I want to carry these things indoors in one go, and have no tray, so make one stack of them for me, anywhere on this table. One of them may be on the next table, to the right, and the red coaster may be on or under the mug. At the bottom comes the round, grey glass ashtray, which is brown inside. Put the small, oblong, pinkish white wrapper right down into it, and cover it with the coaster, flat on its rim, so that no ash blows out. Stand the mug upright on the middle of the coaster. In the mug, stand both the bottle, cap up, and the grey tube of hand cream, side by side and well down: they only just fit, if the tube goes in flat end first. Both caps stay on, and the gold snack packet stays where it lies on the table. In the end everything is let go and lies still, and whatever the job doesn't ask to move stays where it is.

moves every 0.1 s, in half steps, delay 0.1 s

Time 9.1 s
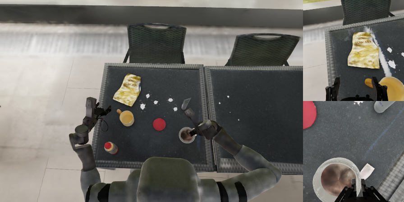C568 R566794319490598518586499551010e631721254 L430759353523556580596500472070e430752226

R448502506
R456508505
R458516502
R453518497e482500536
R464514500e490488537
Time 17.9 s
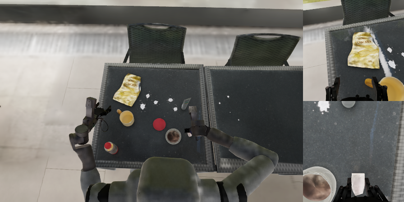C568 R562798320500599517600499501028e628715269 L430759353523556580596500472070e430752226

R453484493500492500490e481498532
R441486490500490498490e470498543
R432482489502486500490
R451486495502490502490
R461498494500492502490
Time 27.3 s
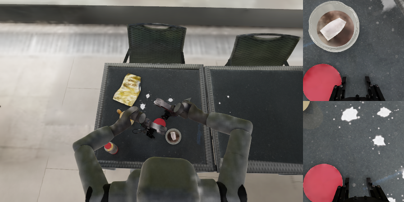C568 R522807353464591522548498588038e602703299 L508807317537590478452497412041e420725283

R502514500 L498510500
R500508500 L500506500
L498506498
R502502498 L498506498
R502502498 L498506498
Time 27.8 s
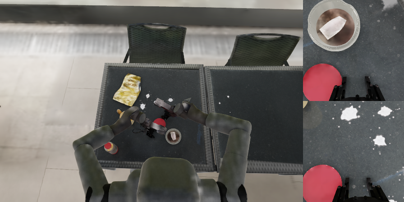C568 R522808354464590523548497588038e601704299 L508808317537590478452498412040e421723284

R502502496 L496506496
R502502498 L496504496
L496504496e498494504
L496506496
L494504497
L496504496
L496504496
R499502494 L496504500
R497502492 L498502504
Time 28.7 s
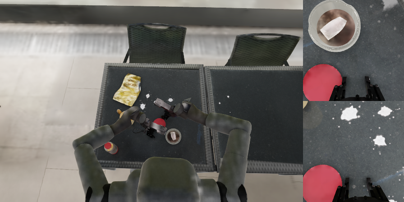C568 R522808354464590523548497588038e601704299 L508808317537590478452498412040e421723285

R495502488 L501502508
R495502487 L501502510
R494502485 L503502510e508484517
R494502483 L503502512e508482519
R492502485 L499504510
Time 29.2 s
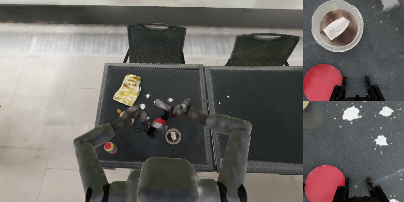C568 R522808353465590524549496587038e601704299 L509808319537590477452497412039e422721286

R490502485 L499502510
R490502485 L499502508
R490502485 L499502508
R490502485 L499502508
R490502485 L499502508
R490502485 L499502508
R490502485 L499502508
R492496485494500503500 L499496508506500499500
R492490485490500505500 L501490506508500499500
R494478483487498509500 L504478502512498495500
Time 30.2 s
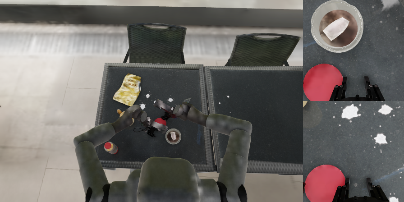C568 R522808352465591523549497587037e602704299 L509808318536591477451497413038e422720287

R496468484485498510500 L510468503517498490500
R506460477481498512500 L519460494521500488500
R511456471479498514500 L527454487523500487500
R522452463487500509500 L538448478515500490500
R528448457494500505500 L545444471506500495500
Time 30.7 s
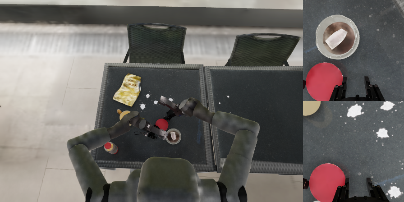C568 R527800347459590511549512586037e608699297 L513801314542590489452512413038e416719283

R533452450 L551450466
R537458450e561486453 L554454464
R520476464e539496468 L538470480
R518484466 L536480480
R524488459 L540484478
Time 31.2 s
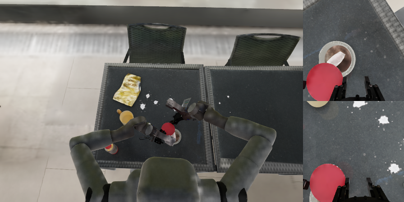C568 R536792338458590510549513586037e621695288 L522793305542590489452512413038e418720284

R524490459 L542484475
R517500468 L533498484
R509508473 L525508491
R505512473 L519510492
R503510475 L516508496
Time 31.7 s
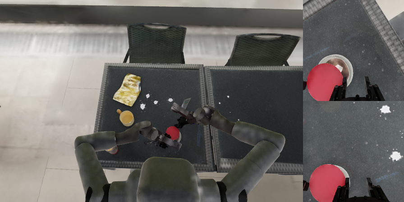C568 R543793332458590510549513586037e627694283 L530793299543590489452513413038e422723285

R502506480 L514504500
R496508484 L509506505
R493510489 L505508508
R493512489 L505510510
R493512491 L505510510
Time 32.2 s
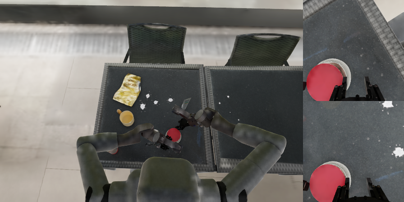C568 R544795330458590510549513586037e628695281 L531796297543590489452513413038e423724285

R493510491 L505506510
R491504491 L503500512
R491500491 L503496512
R491498493 L503496512
R491498493 L503496512
R491498493 L503496512
R491498493 L503496512
R491498493 L503496512
R491498493 L503496512
R491504493 L501500508
R491510491 L500502504
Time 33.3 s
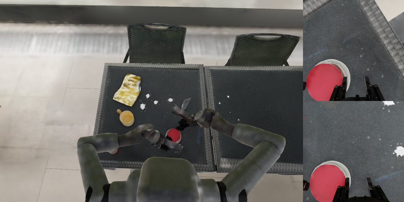C568 R545797330458590510549514586037e627695281 L531797296543590489452513413038e424725285

R491510491 L498504502
R493510493 L499504506
R493508495 L499506510
R494504497 L501504510
R494502497 L501500510
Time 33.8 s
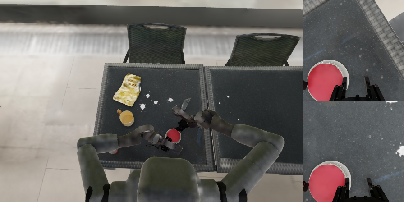C568 R544799329457590510549514586037e627696282 L531799296543590490452513414038e424726284

R493502495 L501498508
R495500494 L501498508
R495500494 L501498508
R495502494 L501498508
R495502494 L501498508
R495500494 L501498508
R495500494500498502481 L501498508504498500480
R495502494500498502481 L501498508504498500480
R498502496500500500487 L500498502500500500487
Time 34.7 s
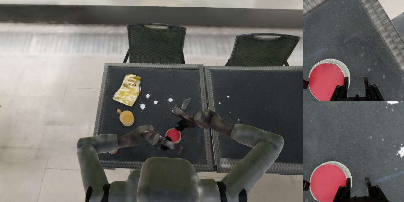C568 R543799329456590509548515586027e627696282 L531799297543590491452515413027e423726284

hold
hold
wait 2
R503476506 L498474496
R505452510 L497452494
R499458512 L500462498
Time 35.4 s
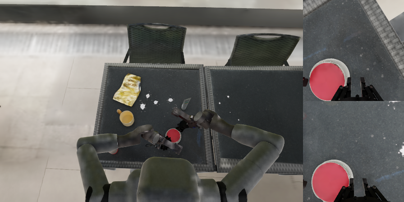C568 R544798328458590508548515586019e627696282 L531796296543590491452514413019e423725284

R497478510 L500488502
R496492502 L498500500
R496494502
R496494502
R496494504
R498496504
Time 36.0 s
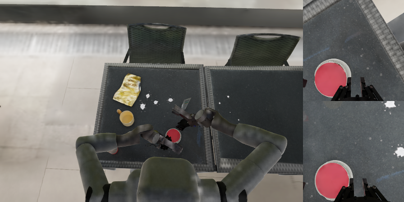C568 R544794329457590509548514586019e628694281 L531793296543590491452514413019e422724285

hold
hold
hold
R509496511509506507540 L473494513498492500513
R520492520516512514540 L449486528498482500513
R524496514513512513536 L445484532498482500509
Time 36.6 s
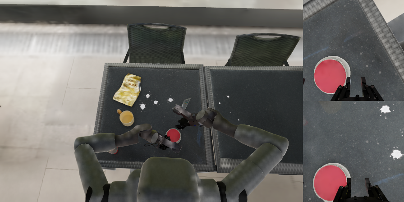C568 R545792332452586517551512585049e630694278 L526792299543590493457513411030e419723283

R523496512515512510517 L449484530498482500500
R522492516518514514506 L443484532496480500500
R521496512515512512500 L449486530498482500500
R524498514515512510500 L447486532498482500500
R522496516518514514500 L443484532496480500500
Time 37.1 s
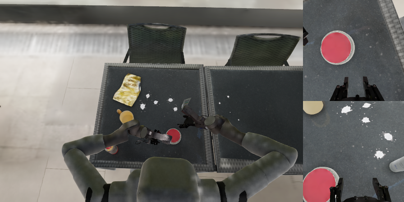C568 R550790337446578533558506581065e635695269 L514788305544590496470511405031e409719277

R524498514513512513500 L447486532498482500500
R523500512513512511500 L447486532498482500500
R526498517517514512500 L443486532496480500500
R523502512513512511500 L447488532498482502500
R526504513513512511500 L445488532498482502500
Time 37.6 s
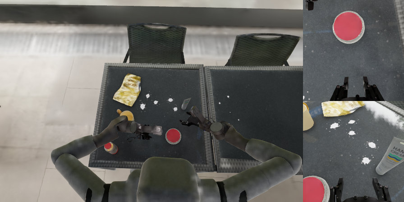C568 R555787342442564551567501574065e638696263 L500784313543590501487507401031e401715271

R524498520518514514500 L441488532496482500500e479494470
R524502514513514513500 L445490532498482500500e481496472
R521506512513512511500 L445492532498482500500
R522500518517514512500 L439490535496480500500
R518504514513512511500 L445492534498482502500
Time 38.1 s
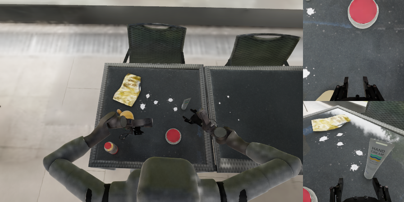C568 R560785348442547567575499566065e638698262 L486781321542590505502504400031e396712264

R514506515513510513500 L445496532498482502500
R514502521515512512500 L445496530496482500500
R514506517513512511500e490530501 L447498530498482500500
R505504508507506507500e494522499 L470500517498490500500
R503508506505504506500 L475506515498492502500
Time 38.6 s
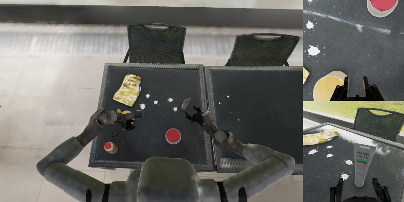C568 R564784353446531578582499557065e636704263 L473780328541591509518501402031e393708260

R501504512507506505500 L475506515500490500500
R499504512507506505500 L475506515500490500500
R497504508507504505500 L479508510498494500500
R499504506504504504500 L485506510498494500500
R498506504504502502500 L487504509
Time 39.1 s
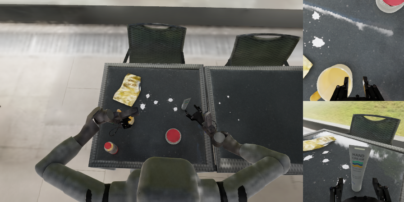C568 R565784356448524582584500554065e634707264 L468782331540591510524500403031e392708259

R498502504504502504500 L487504507500496500500
R500504504 L487504507500496500500
R500504504502504504500 L487506507500494502500
R498502504 L491504507
R496504500 L496502502
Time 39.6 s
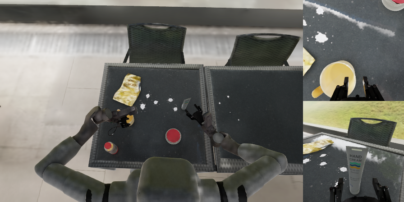C568 R565784357449519584586501551065e633710265 L465783332539592511527500404031e392708259

hold
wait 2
L500518502
L502530502
L506534497
L506526497
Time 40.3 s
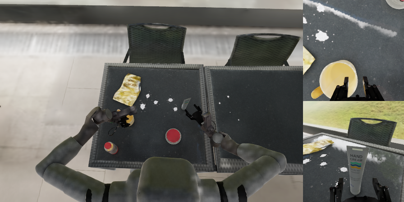C568 R565784357449519584586501551065e633710266 L465786333539592512528501404031e392709259

L504522498
L502520498
L502518498
L502518498
L504516500
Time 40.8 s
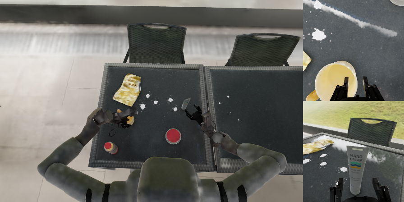C568 R565784357449519584586501551065e633710266 L465790333539592512528500404031e393711259

L504518498
L502514498
L502510498500500500469
L502504500500500500469
L504502498500502500481
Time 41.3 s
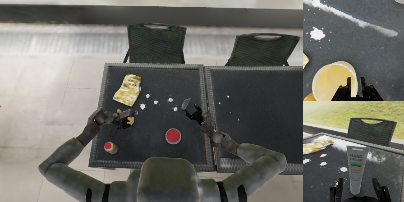C568 R565784357449519584586501551065e633710266 L465793333538592512528500404012e394712259

L504502498
L504502498
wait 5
L531472487
L560442475
L578440478
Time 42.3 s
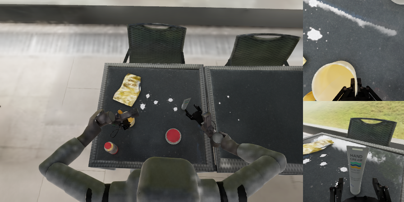C568 R565784357449519584586501551065e633710266 L470789329538592509528498404004e395712260

L571454486
L569468483
L545476491
L545480489
L553480486
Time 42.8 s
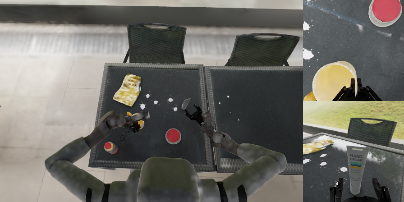C568 R565784357449519584586501551065e633710266 L483783324538592510528500404004e398715264

L574476478
L545482489
L545484489
L555484486
L574480476
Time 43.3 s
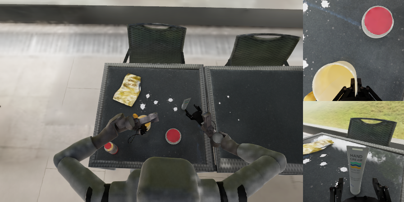C568 R565784357449519584586501551065e633710266 L499780319539592510528499404004e404719270

L541488490
L536490496
L553488488
L568486479
L541488492
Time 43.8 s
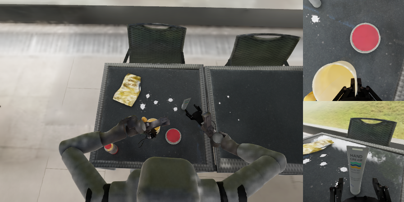C568 R565784357449519584586501551065e633710266 L511778314539592510528499404004e410715280

L543492491
L557492488e544498536
L566492479
L543492491
L535498492
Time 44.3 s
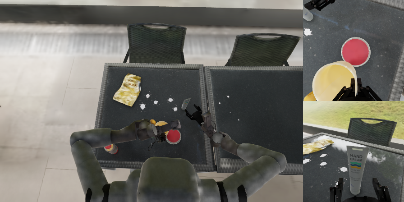C568 R565784357449519584586501551065e633710266 L524777309538592511527500404004e420715289

L534498494e527484525
L533500492e525474527
L524500501
L520498502
L516498498e514474519
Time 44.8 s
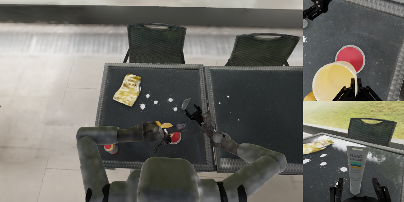C568 R565784357449519584586501551065e633710266 L531778306538592511527500404004e427713294

L514498499e513462523
L511496505
L513496507
L514498502e514470517
L510498503e512458519
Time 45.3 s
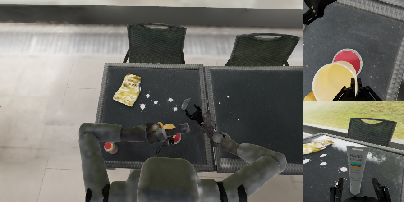C568 R565784357449519584586501551065e633710266 L535778305539592510527499404004e430709297

L501496506
L499496508
L501496506
L503494506
L503494506
L502496504
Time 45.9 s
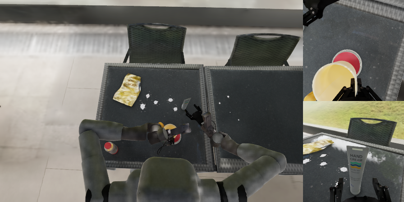C568 R565784357449519584586501551065e633710266 L535778305538592511527500404004e432704299

L502496504
hold
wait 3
L514504497
L525508493
L527508489
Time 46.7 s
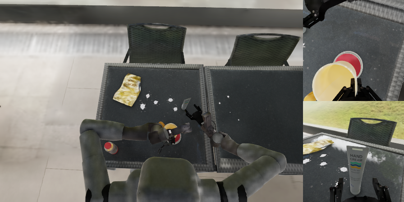C568 R565784357449519584586501551065e633710266 L537778305538592512528501404004e433704300

L519508490e524478514
L513510493e520472514
L506512499
L506514497
L508514495
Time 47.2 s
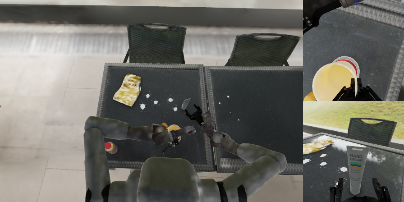C568 R565784357449519584586501551065e633710266 L542780304539591512528500404004e438702302

L504510496
L500512498e505486506
L498514498e505484506
L496510498
L498504500
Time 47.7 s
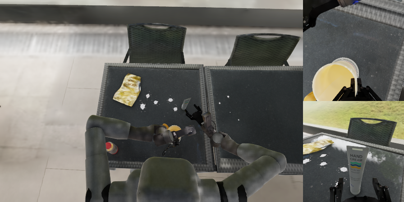C568 R565784357449519584586501551065e633710266 L543782304539591512528500404004e440701303

L498504500
L498504498
L498504498
L498504498
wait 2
L498502498498500500523
L498502498498500500523
L500500502500500500517
hold
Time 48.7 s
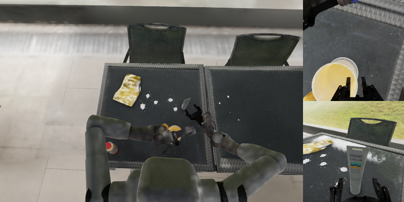C568 R565784357449519584586501551065e633710266 L542783303539592511527500404024e440701303

hold
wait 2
L500478500
L500456500
L502444504
L502444504
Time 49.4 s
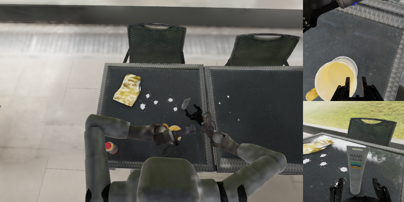C568 R565784357449519584586501551065e633710266 L542778303538592510527499404025e440699303

L502464504
L502486504
hold
hold
R488506517500496500500
R477510533500494500500
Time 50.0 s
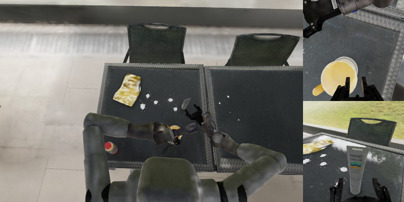C568 R565785358449520584586501552065e632710266 L542772303539592511527500404025e439696303

R481504530
R485504526
R486506524
R484504522
R491502513
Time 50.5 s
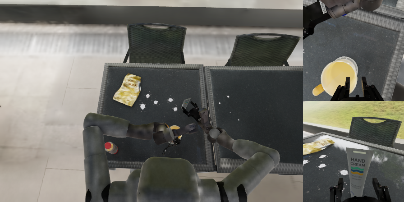C568 R560787364447520583584501553065e628713270 L542772303539592511527500404025e439696303

R493502511
R493502513
R491502513
R491502513
R492504515
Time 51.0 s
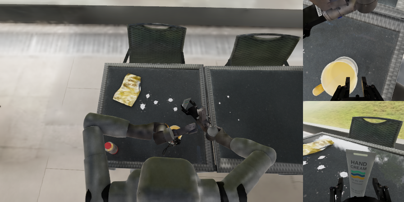C568 R559788367447520583584501554065e626715272 L542772303539592511527500404025e439696303

R493502513
R497500506502498500460
R498498502502498500460
R500498502500500500460
R498498500500500500460
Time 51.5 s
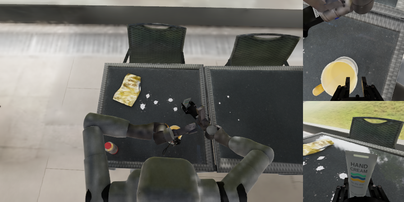C568 R558789369447519583584500554041e625716274 L542772303539592511527500404025e439696303

R498498500500500500460
R500500500500500500460
hold
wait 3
R502490496491500495490 L473498509502500496540
R501482492481500488490 L444496518503500492540
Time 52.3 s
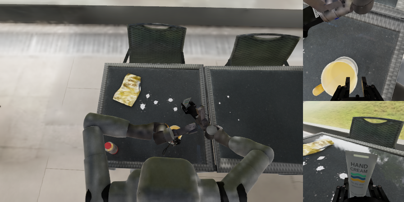C568 R557789369447521582584500554041e625715273 L542772304539591511527500404031e437695303

R503474492478500486490 L430496522501498492533
R505472487481500488490 L427496516501498492514
R506478483481502488490 L427492514503498490505
R506482479480502486490 L427492510501500492500
R502484478481500488490 L426490508501500492500
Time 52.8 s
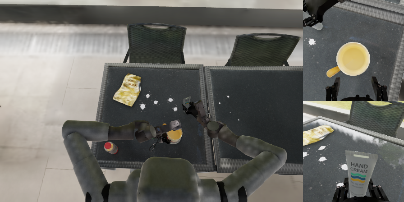C568 R558785365452544576585500553041e632705270 L525769309547587514527500404070e416693293

R504488477479500488490 L427488510501498492500
R506490477478500486490 L424488506501498492500
R504490479480500486490 L426486506503500492500
R504492479481500488490 L426486504503498492500
R504494479481500488490 L428486504501498492500
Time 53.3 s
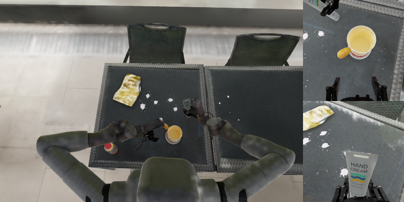C568 R560785357459566563585501553041e635698268 L506765311555582516527501404070e396688274

R504496479481502488490 L428486500501498490500
R502498480481500488490e500498502 L426486502501498490500e455500398
R502500480480500486490e498502504 L426486500501498492500e463502401
R502502478481500488490 L428486500503498492500
R497504476479500488490 L427486498503498490500
